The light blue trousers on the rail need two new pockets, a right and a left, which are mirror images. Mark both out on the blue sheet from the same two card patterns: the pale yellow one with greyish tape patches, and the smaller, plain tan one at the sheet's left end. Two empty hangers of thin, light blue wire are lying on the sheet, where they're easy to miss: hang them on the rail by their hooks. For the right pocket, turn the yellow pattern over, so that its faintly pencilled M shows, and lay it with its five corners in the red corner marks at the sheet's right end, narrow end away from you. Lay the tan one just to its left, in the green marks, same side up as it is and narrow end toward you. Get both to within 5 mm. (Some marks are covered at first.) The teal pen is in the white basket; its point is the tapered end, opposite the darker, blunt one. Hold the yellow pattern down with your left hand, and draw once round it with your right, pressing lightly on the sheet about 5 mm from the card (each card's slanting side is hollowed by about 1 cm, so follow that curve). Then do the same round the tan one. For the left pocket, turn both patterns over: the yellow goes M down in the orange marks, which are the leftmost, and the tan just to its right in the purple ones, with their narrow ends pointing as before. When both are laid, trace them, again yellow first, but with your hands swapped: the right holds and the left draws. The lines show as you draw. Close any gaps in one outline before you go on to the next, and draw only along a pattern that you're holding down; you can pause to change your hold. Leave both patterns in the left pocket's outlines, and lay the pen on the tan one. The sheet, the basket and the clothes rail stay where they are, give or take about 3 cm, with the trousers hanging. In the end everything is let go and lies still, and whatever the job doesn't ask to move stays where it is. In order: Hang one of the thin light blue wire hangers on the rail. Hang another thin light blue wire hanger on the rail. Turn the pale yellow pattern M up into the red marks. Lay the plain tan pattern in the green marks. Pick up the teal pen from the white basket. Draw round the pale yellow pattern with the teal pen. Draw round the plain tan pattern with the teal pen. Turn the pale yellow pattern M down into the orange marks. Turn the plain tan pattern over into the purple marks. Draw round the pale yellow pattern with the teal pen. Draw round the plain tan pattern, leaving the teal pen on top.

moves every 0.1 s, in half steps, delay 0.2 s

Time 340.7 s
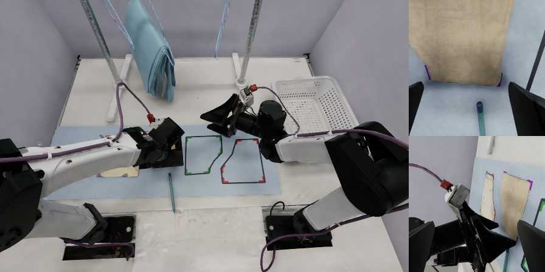C564 R508640329413516547525596515090 L473671303496593537599500510091

L493482492
L493490492
L497490499
L501488502
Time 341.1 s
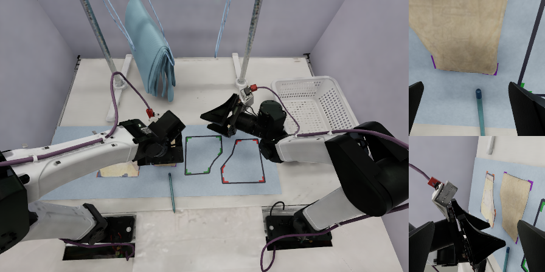C564 R508640329413515547525596515090 L473665303495594535599502510091

L503488503
L503490503
L503494503
L501498504
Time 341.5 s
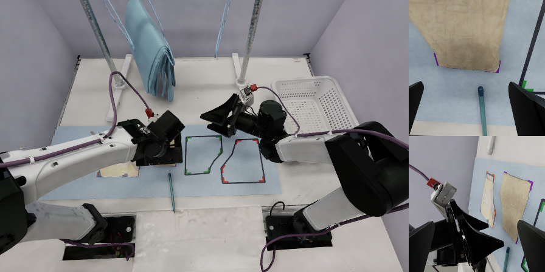C564 R508640329413515547525596516090 L472664303495594535599502510091

hold
hold
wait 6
L510502472483498496460
L516504442467496494460
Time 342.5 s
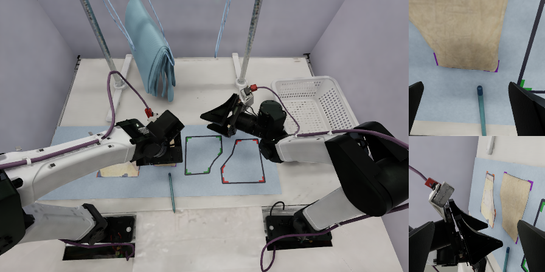C564 R508640329413515547525596516090 L472664303495593536599501510091

L521504412456494492460
L519508391450492494487
L516510382449492496492
L518506381445492496500
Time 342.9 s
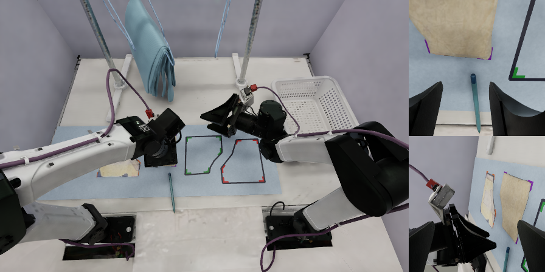C564 R508640329413515547525596516090 L475663298499596527599498512045

L521500384440490496500
L523498385436490495500
L526494391438490495500
L519496406447492495500
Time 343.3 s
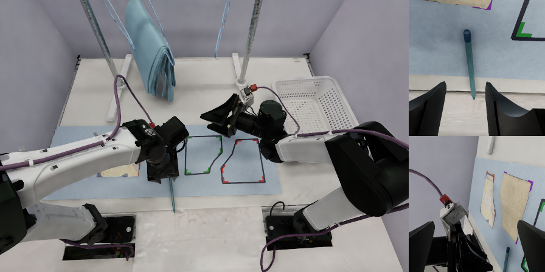C564 R508640329413515547525596516090 L479663285503600505599497515041

L513504419450494498500
L510512432452496499500
L504514445460498503500
L500518457471498503500
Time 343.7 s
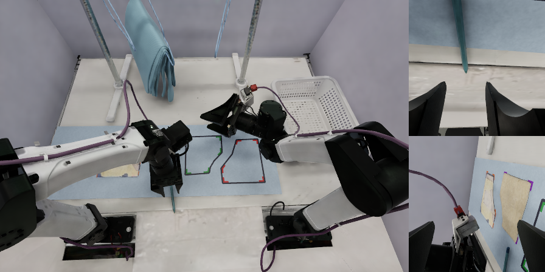C564 R508640329413515547525596516090 L482663275507599484598496519041

L498518468481498501500
L496520474486498501500
L493526477488498503500
L490532474487500505500
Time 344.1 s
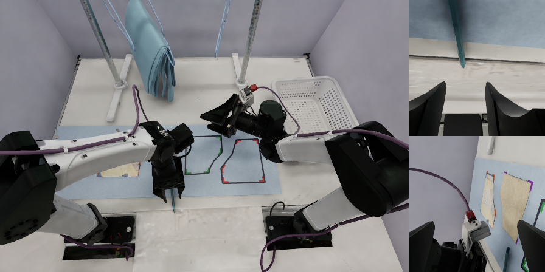C564 R508640329413515547525596516090 L483665272507597475598498520041

L485534474487500505500
L485534474487500505500
L485528474487500505500
L485520474489500504500
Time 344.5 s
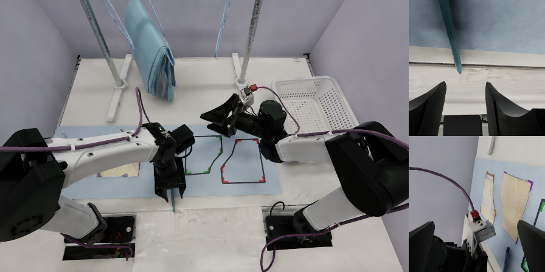C564 R508640329413515547525596516090 L484667272508596475598497520041

L485516474489500504500
L485514472487500505500
L485514472488500507500
L485512472488500507500
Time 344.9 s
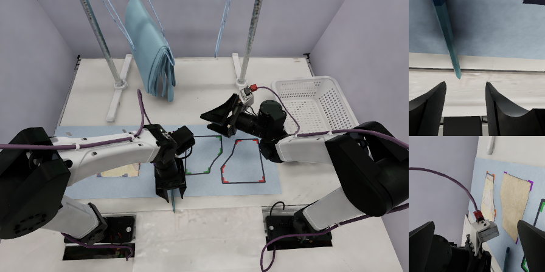C564 R508640329413515547525596516090 L485669272508596475598496520041

L485512474490500506500
L490506480491500504500
L496502489
L498498494
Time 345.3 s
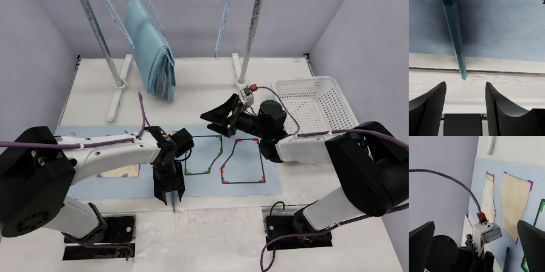C564 R508640329413515547525596516090 L483670270507596472598499520041

hold
hold
hold
L497506497
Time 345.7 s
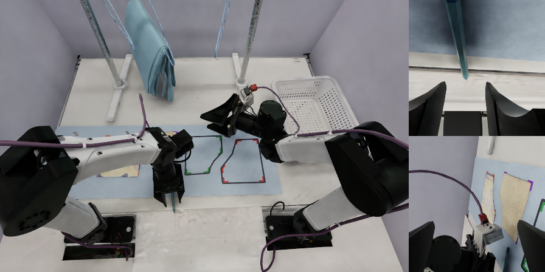C564 R508640329413515547525596516090 L483670269507595470598499520041

L499512496
L499518496
L501524497502502499500
L503522503
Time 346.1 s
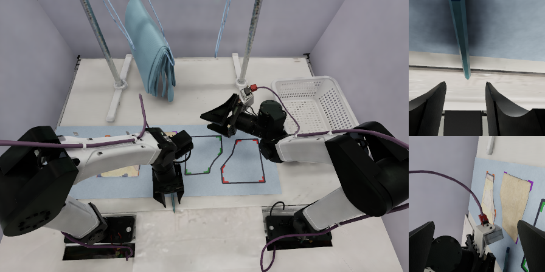C564 R508640329413515547525596516090 L482671268506595469598501520041

L507522506
L507522508
L507522508
L507518508
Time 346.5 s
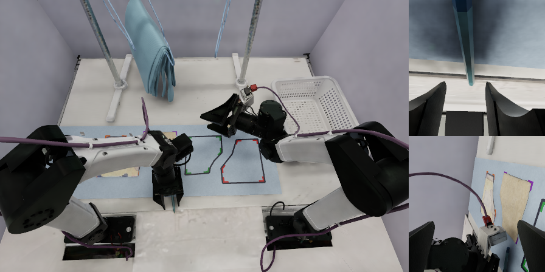C564 R508640329413515547525596516090 L482673267505595468598502519041

L507512508
L507508508
L505506507
L505506507
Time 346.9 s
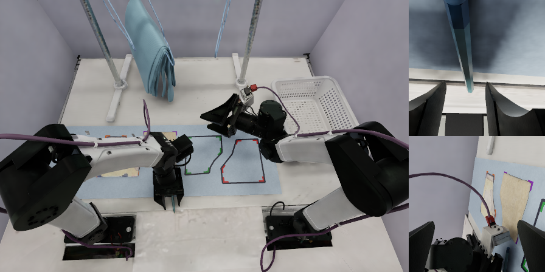C564 R508640329413515547525596516090 L482675267505595468598501519041

L504504505
L504504505
hold
hold
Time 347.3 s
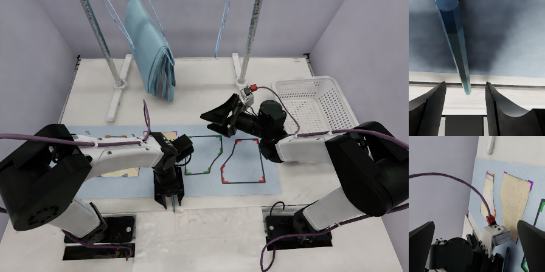C564 R508640329413515547525596516090 L482676268506595469598500519041

hold
hold
hold
L497500499501500502460
L497500499501500502460
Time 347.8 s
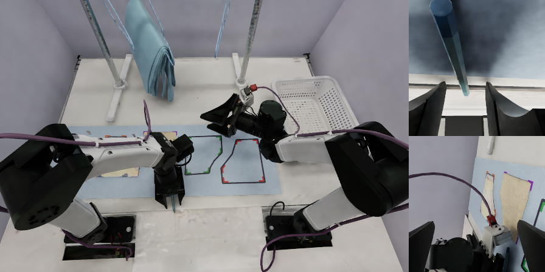C564 R508640329413515547525596516090 L483676268507595470598499519041

L498500501501500502472
L498500501501500502494
L496500501501500502494
L496500501501500502494
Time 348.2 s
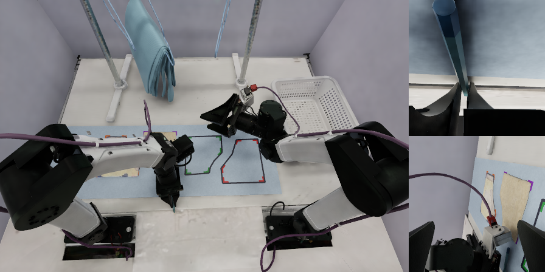C564 R508640329413515547525596516090 L483676268506595470598500519007

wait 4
L498484501
L498468501
L500454500
L506440504
L513448510504498494494
L514462509504500494494
L509476505
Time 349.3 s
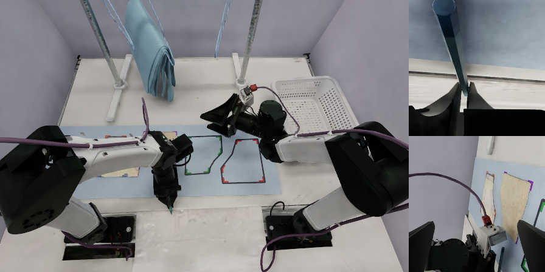C564 R508640329413515547525596516090 L481672267503595469598503518007

L510482504
L512484508502498495494
L514484509502500493494
L514486509502500493494
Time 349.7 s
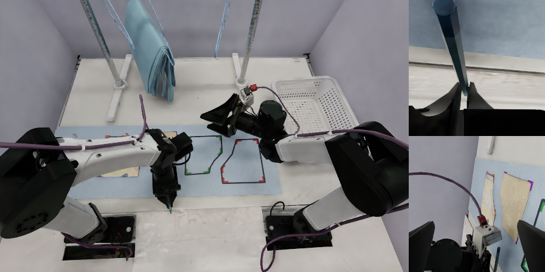C564 R508640329413515547525596516090 L481670267503595469598503518007

L511488506502500493494
L507492502
L502496499
hold
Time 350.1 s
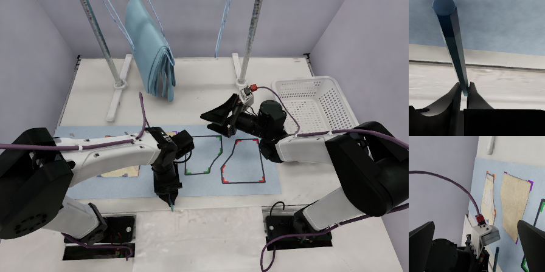C564 R508640329413515547525596516090 L482669268505595470598501519007

hold
hold
hold
hold
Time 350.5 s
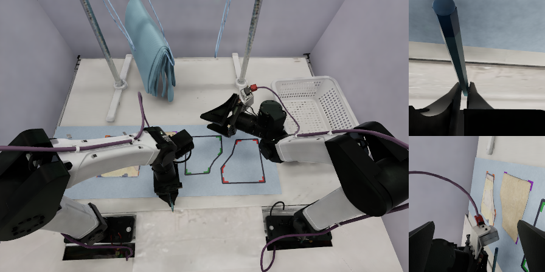C564 R508640329413515547525596516090 L483668268506595470598500519007

hold
R479506491506500493500 L488496524504510490494
R457512483514500486500 L479492549511520478494
R443524482522504474460 L466488572515530468494
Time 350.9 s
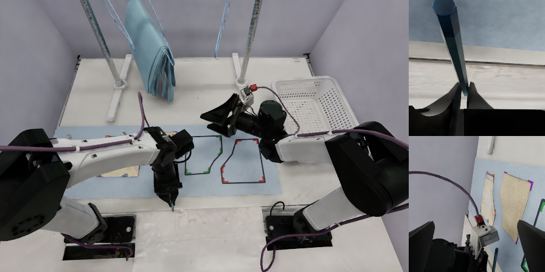C564 R508640329413515547525595516090 L483668268506595470598499518007

R439534481529506465460 L460486583520540464494
R447536486530508462460 L459486581525548460494
R452532487530508462471 L461488580529552459494
R453528484531506464476 L464488577532554455494
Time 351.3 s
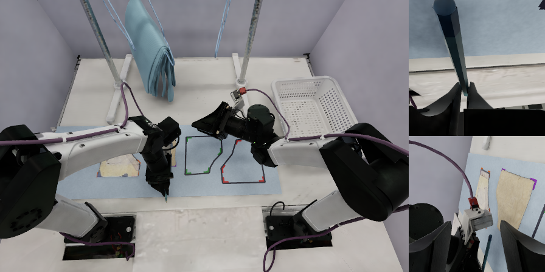C564 R500642325414519548533591524050 L477667277515595473599488510007

R451524481531504464487 L465490574534554454494
R453524478531502464500 L467490573535552454494
R453524478529502465500 L469492573537550453494
R452528476529502465500 L472490571539548452494
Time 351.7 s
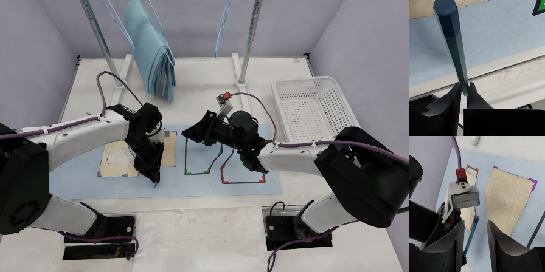C564 R492645321417524550544583535024 L470666286525594477596473492007

R451532474527504466500 L476488570541548451494
R450540472527504464500 L482484569543548451494
R448550471524506463500 L486482568543546451494
R447554469524506463500 L489480565543544451494
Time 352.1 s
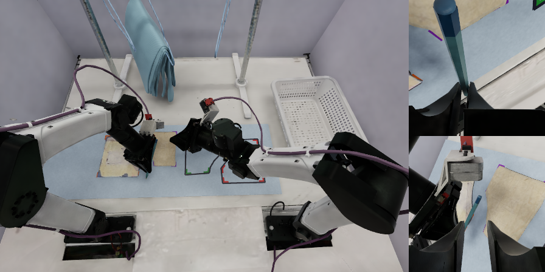C564 R481645315419527552553570548024 L462664295541590484584455469007

R444554468524506463500 L489482560541544451494
R443552465526506462500 L492482555539542452494
R443550465528508463500 L494480550538540455494
R443550465531508464500 L498478544536540456494
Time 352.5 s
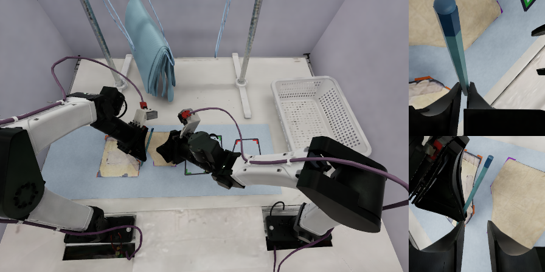C564 R471649308422531554561556556024 L458661304557582492567448446007

R445552464531510464500 L499476537536538456494
R445550470533510463500 L503478529535538458494
R447544476534512465500 L504480520535536458494
R448540484536512466500 L510482509535536458494
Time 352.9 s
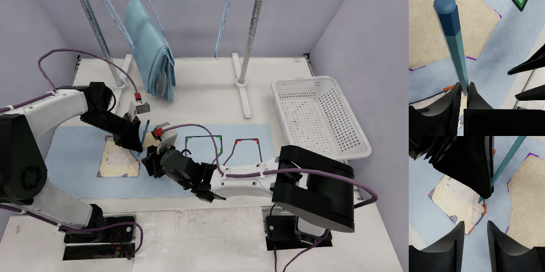C564 R459653300425532558566541563024 L455659311569572494547449428007

R451538491538512466500 L512484502537536457494
R453536501538512466500 L516490492537536457494
R454534509540512465500 L519492484537536457494
R458534514537512468500 L526494473536534456494
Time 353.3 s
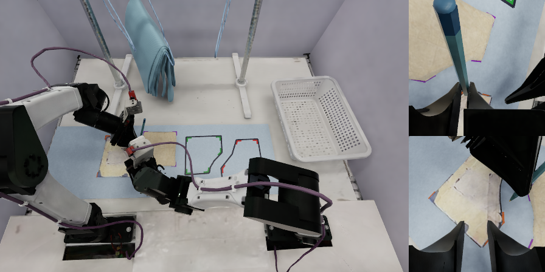C564 R447655296429529564570524567024 L454657312579561492526455415007

R462536517535512469500 L528496461536532456494
R480552508523508476500 L525508460520520464494
R492558501512506482500 L518516463508510476494
R504560494504502488500 L514522475496502484494
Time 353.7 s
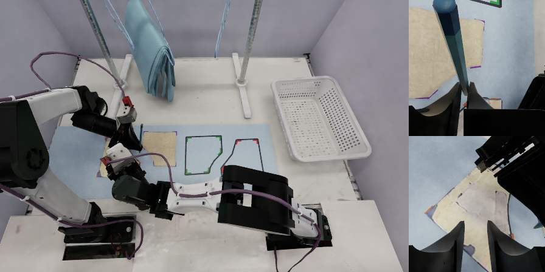C564 R438656298434524571574507567024 L456657309586550488504469405007

R502546495502502493500 L510518481494498490494
R500536494 L508518488494496490494
R500534494 L507520491494496491494
R500536494 L507522495494496491494
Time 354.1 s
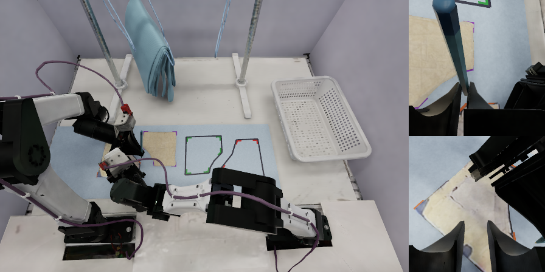C564 R437662298436526572575502566024 L457659306588545485499471404007

R502538493 L507524495495496493494
R502538493 L509524494497496493494
R502536495 L509522494497496493494
R502530495 L508518493497496493494
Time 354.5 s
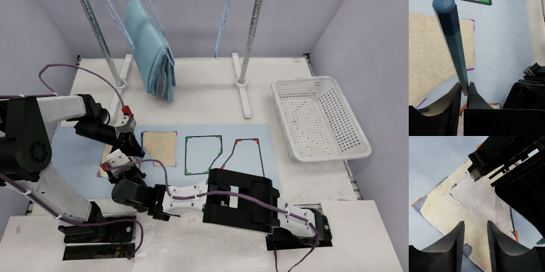C564 R437665298436526572575502566024 L457661306588545485499471404007

R502526493 L507512495495496493494
R502522493 L508508493495496493494
R504522494 L508506493495496493494
R504522494 L508506493495496493494
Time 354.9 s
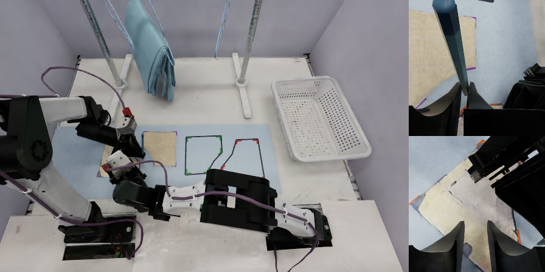C564 R437666298436525572575502566024 L457663306588545485499471404007

R503522492 L508506493495496493494
R504522494 L506506493495498493494
R503516497 L504504499496498495494
R502504499
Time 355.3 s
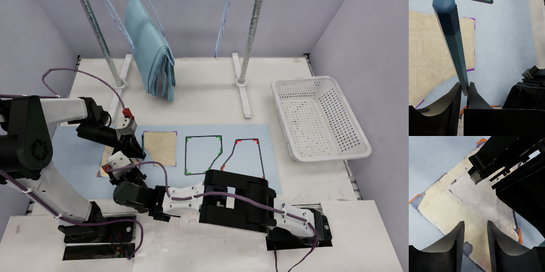C564 R437667298436525572575502566024 L457663305589544486499470404007

R501496504
R501496502
R501496502
R499496503
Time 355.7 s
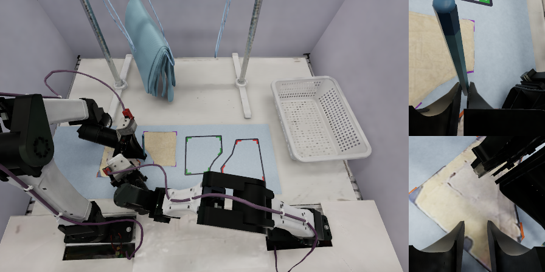C564 R437669297437526573575501566024 L458664305590542486499469405007

R498496501
R498496501
hold
R498496501
R498496501
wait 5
R502506499
R502510499499500498500
R504516499500500496500
R504522499
R504522499
R504522499
R504520499
R504518499
R502514499
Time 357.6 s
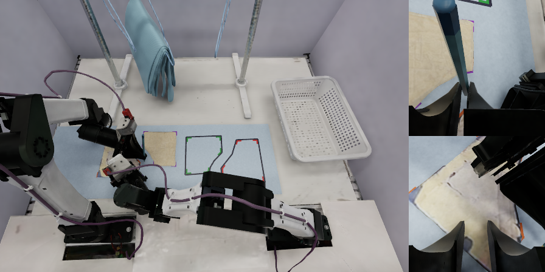C564 R437670297437526573575500566024 L458664305590541486499468405007

R502508499
R502506499
R502506499
R502506499
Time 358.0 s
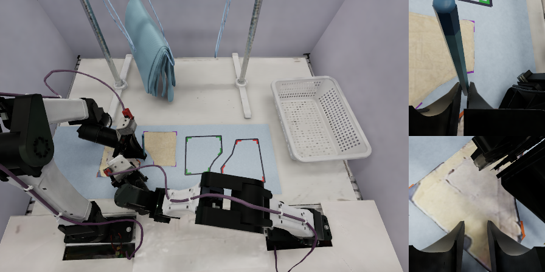C564 R437671297437526573575500566024 L458664305590541486499469405007

R502506499
R502504499
R502506499
R502504499
R502506499
R502504499
R502504499
R502504499
R502504499
R502504499
R502504499
R502504499
R502504499
R502504499
R502504499
R502504499
R502504499 L496526500503500503494
R502504499 L490550502506502504494
R502504499 L482542503505504507494
R502504499 L477530501500506506494
R502504499 L471516518503496501494
R502504499 L465510542507486497494
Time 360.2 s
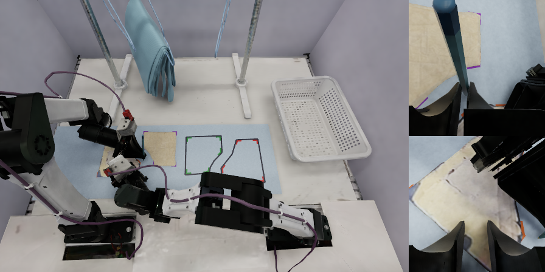C564 R437671297437526573575500566024 L457666306589543486500471404007

R502504499 L461510543504478494494
L465510537499476492494
R502504499 L470510533499478492494
L471510535499480492494
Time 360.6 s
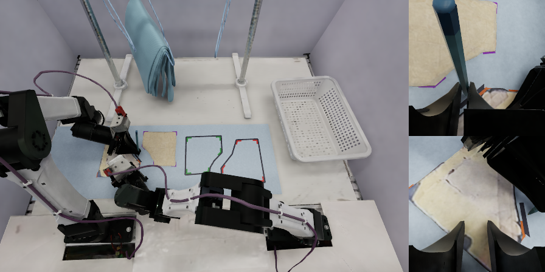C564 R437671297437526573575500566024 L450667311589544494506474404007

L472510537499480492494
L472510539499480492494
L475508544501480491494
L479508551503482492494
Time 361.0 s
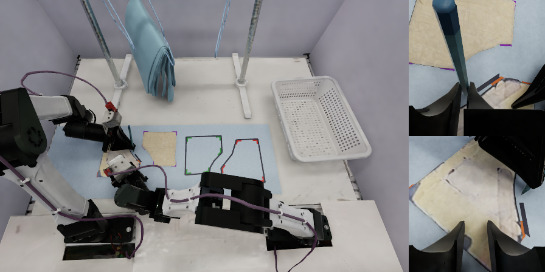C564 R437671297437526573575500566024 L445667316590543503515474405007

L480508553502482493494
L482510552502484493494
L484508552500484494494
L484508552500484494494
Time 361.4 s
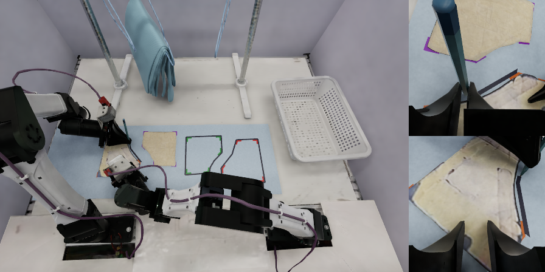C564 R437671297437526573576500566024 L441667322590542510522475406007

L486510553500484494494
L486508553500484494494
L488508552499486492494
L488508552499488492494
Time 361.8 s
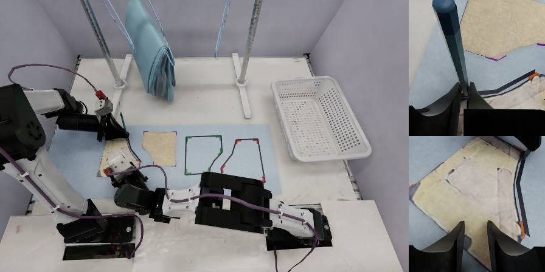C564 R437671297437526573576500566024 L438667329589542514527475407007

L492508555499488492494
L493508554499488492494
L477514522493486498494
L458520491489482504494
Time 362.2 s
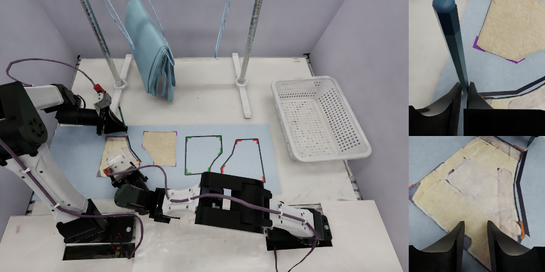C564 R437671297437526573576500566024 L435667335589542518530475408007

L462520481489486504494
L458520480490484508494
L462522485494486511494
L457522489493484516494
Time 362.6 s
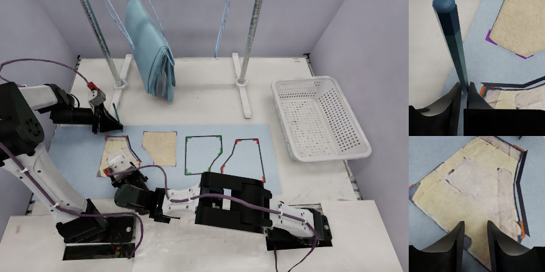C564 R437671297437526573576500566024 L430667337587543524538472412007

L450522494494484517494
L444522499493482520494
L444522501494482522494
L446522500494482522494
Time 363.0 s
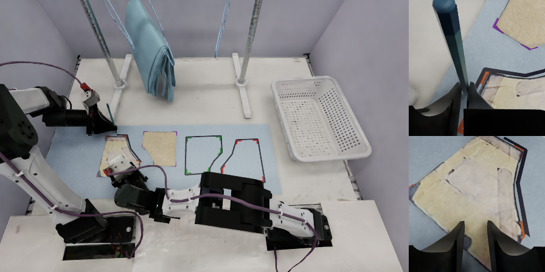C564 R437671297437526573576500566024 L424667336584546529545471416007

L445522498495482521494
L469498497497490508494
L490478497499496498494
L510464498501502491494
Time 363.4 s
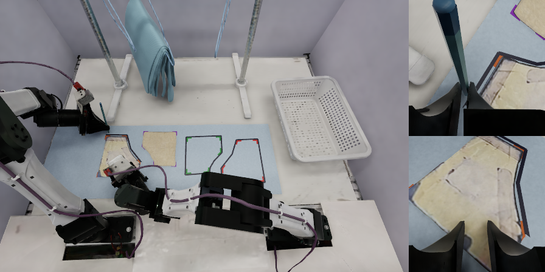C564 R437671297437526573576500566024 L418667336578552534553472420007

L513466501503502492494
R498490501499500503500 L515470505506502493494
R496480500500500506500 L517476506506502493494
R494472500501500508500 L518478508507500495494
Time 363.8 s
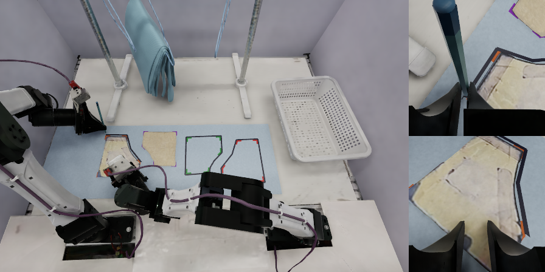C564 R437671297437526573576500566024 L416665335578553534555470422007

R492466501502500510500 L517478510509500494494
R490460502501500513500 L517478510509500494494
R490456502501500514500 L519480510508500493494
R487450501501500514500 L522482511506500493494
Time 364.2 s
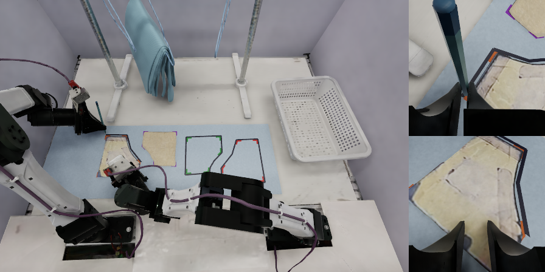C564 R437671297437526573576500566024 L416664335578553534555470422007

R487448501502500516500 L522482511506500493494
R487446501502500516500 L522480511506500493494
R487444501502500516500 L521478509506500493494
R487444501502500516500 L519480510506500493494
R488444503502500516500 L519480510506500493494
